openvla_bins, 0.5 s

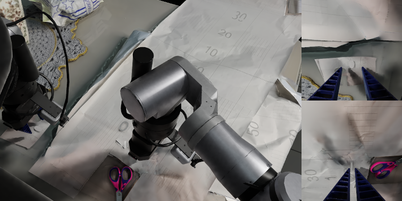R -13 127 748, -4 56 83, -56 68 -48, 13. L -300 62 795, 1 58 81, -47 72 -51, 45. Camera 711, 0 -57 -82

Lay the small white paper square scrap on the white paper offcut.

170 137 103 128 128 128 30 176 125 108 128 136 141 112
